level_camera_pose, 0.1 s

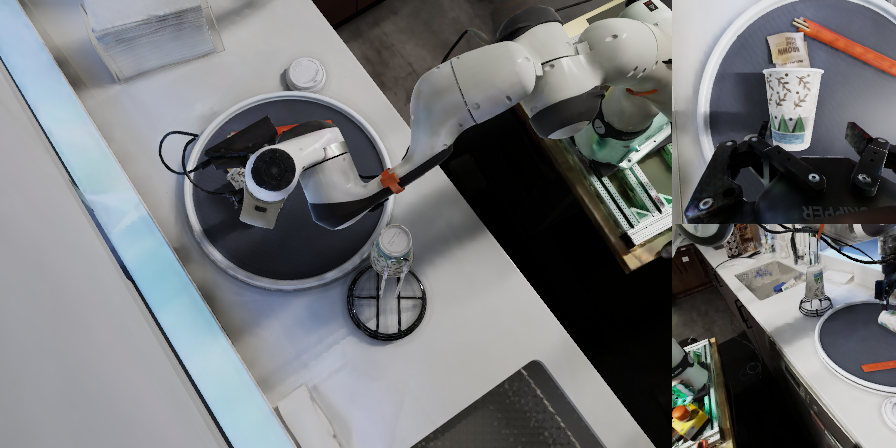R -149 1379 522, -14 95 28, 86 -3 51, 85. Camera 1495, 0 95 30, 100 0 0
R463845380486595528586497551085

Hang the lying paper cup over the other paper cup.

R460846380483594529585499552084
